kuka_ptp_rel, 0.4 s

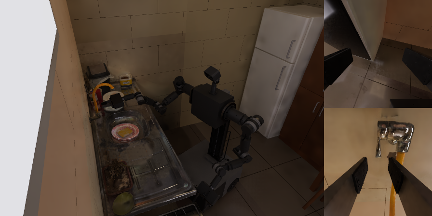R joints 159 -87 76 63 -20 -54 29, 803 -514 215, 95 -27 -12, 28 96 0, 35. L joints -78 -90 106 -101 20 45 -23, 563 396 -286, 73 0 -68, 0 -100 0, 86. Torso joints 503. Base. Head -12 30. Camera 1309 925 1175, -51 -65 -56, -79 61 0

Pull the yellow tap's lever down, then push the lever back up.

R: PTP_REL {A1 0.42, A2 0.06, A3 -0.34, A4 6.31, A5 3.72, A6 -10.45, A7 -3.64}
R: GRIP(34.4)
